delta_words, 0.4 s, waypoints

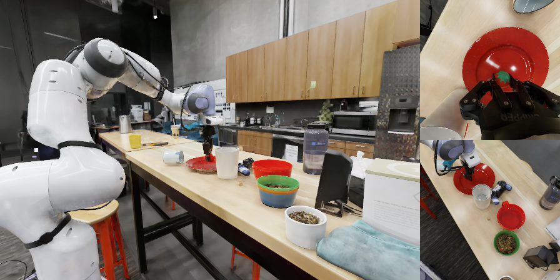R -16 243 965, 1 100 2, 18 -2 98, 38. Camera 289, -1 16 99, 100 4 0

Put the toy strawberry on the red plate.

R right 10 down 26 away 16 tipnear 1 ccw 2 close 38
